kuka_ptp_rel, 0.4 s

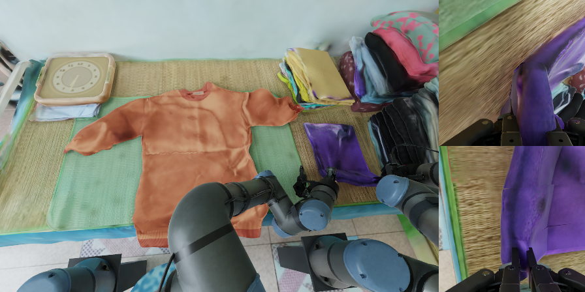R joints -115 -73 -150 -34 95 -113, 244 -625 84, 24 -1 -97, 97 -4 24, 9. L joints -157 -151 -76 13 103 -134, 284 -480 45, 53 -66 -54, 71 0 70, 18. Camera 72 12 781, 45 -7 -89, -9 -100 4

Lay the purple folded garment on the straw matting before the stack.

R: PTP_REL {A1 -0.03, A2 -0.51, A3 -0.35, A4 0.86, A5 0.00, A6 0.00}
R: GRIP(0.0)
L: PTP_REL {A1 0.22, A2 1.29, A3 -1.40, A4 -0.17, A5 -0.41, A6 -0.30}
L: GRIP(47.0)
